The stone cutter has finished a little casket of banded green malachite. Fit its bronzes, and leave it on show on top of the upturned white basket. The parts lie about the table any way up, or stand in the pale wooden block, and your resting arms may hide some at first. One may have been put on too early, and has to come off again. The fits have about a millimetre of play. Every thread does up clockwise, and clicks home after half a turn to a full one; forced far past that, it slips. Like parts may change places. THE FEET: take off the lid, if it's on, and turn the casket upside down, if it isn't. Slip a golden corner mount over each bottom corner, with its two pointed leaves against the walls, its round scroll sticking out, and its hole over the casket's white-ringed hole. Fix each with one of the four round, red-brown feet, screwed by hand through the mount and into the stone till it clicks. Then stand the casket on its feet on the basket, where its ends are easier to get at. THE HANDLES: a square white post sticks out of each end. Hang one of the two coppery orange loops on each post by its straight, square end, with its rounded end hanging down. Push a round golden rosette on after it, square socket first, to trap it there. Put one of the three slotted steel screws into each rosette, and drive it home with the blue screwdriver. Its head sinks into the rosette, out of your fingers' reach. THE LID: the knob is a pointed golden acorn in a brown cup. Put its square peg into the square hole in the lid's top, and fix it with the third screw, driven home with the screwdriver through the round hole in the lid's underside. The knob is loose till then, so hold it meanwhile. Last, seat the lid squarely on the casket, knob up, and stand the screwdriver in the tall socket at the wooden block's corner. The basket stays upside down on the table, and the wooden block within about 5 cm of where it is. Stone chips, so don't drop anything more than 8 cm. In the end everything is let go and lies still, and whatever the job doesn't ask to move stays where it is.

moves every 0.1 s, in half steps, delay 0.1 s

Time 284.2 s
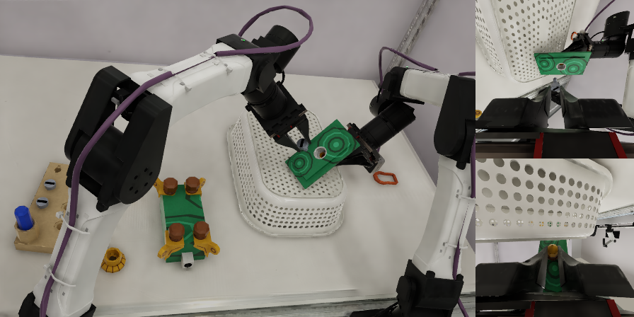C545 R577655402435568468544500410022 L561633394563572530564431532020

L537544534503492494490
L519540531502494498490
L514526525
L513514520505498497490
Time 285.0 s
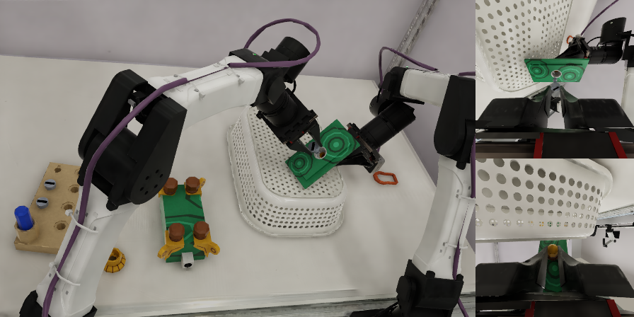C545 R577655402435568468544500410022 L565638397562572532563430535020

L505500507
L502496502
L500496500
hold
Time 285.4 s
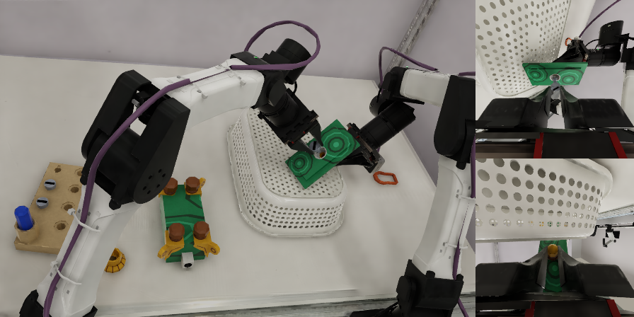C545 R577655402435568468544500410022 L566639399563570533562429534020

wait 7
L500500498
L502502500
L506504501
L508508501500500500490
L512512500
L512514502
L512516502
L510518504
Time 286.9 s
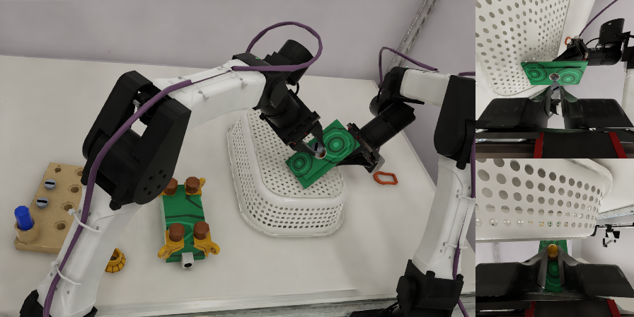C545 R577655402435568468544501410022 L567639398563570533562429534020

L507516505
L505516507
L505514507
L505512507
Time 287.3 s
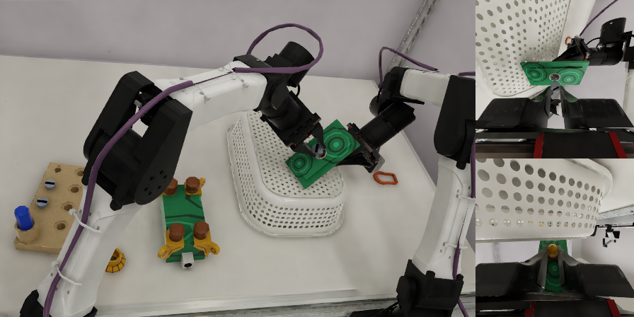C545 R577655402435568468544501410022 L567640398563570533562429534020

L505512505
L504508503
hold
hold
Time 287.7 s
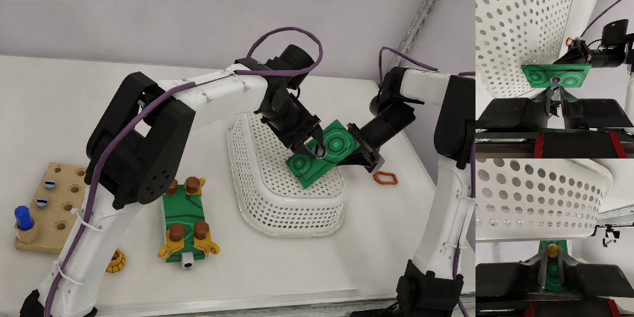C545 R577655402435568468544501410022 L568641398563571533562429534020

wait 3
L500500500
L500500502
L504504503
L505506505
L507510507
L511510508
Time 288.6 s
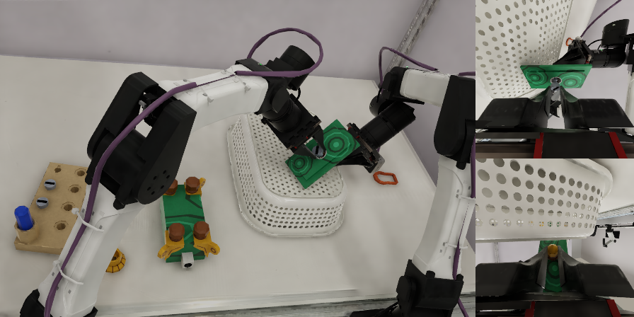C545 R577655402435568468544501410022 L568643399563571533562429534020

L511506510
L511506508
L511506508
L511506508
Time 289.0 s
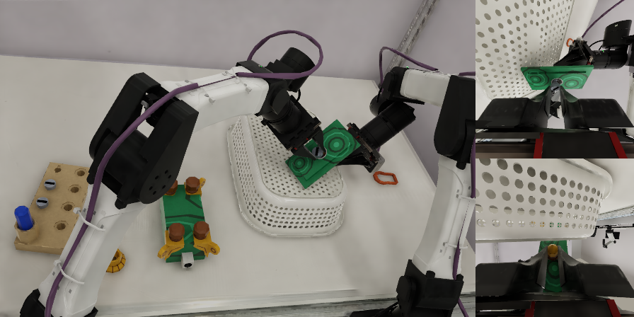C545 R577655403435569469544501410022 L568643399563571533562429534020

R501496496 L509506507
R499496496 L509506505
R499496496 L509506505
R499496496 L509506505
R499496496 L509506505
R497496495 L506506503
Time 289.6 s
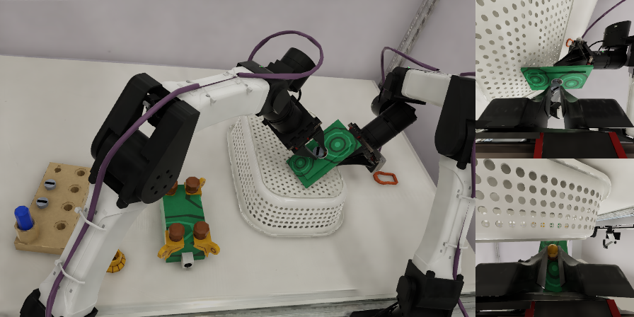C545 R578655403435569469544502410022 L569643400563570533561429534020

R493496493 L504504503
R493494493 L502504502
R493494493 L502504502
R493496493 L502504502
R493494493 L502504502
R493494493 L502504502
R493496493 L502504502
R493496493 L502504502
R495496495 L502504502
R495496495 L502504502
R495496495 L504504503
